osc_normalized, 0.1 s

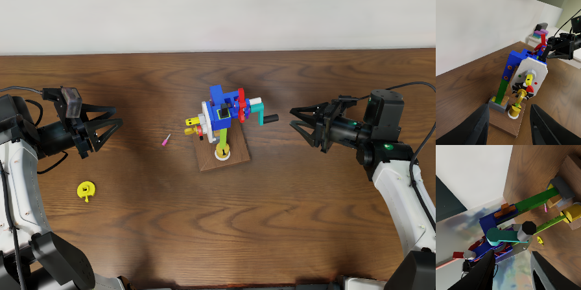R 392 -147 243, 50 79 -35, -44 -12 -89, 31. L 368 246 314, 47 -86 -19, -83 -50 25, 35. Camera 50 42 932, 38 -1 -93, -3 -100 0

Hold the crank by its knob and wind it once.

[-0.002, 0.002, -0.001, -0.005, 0.001, 0.006, 0.27, 0.000, 0.000, 0.000, 0.000, 0.000, 0.000, 0.21]
